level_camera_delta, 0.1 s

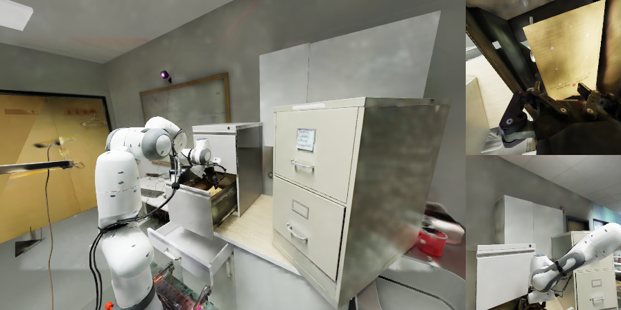R -159 454 1036, 9 97 21, -63 -11 77, 88. Camera 734, -1 23 97, 100 5 0

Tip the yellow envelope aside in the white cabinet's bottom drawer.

R513529515501510503499
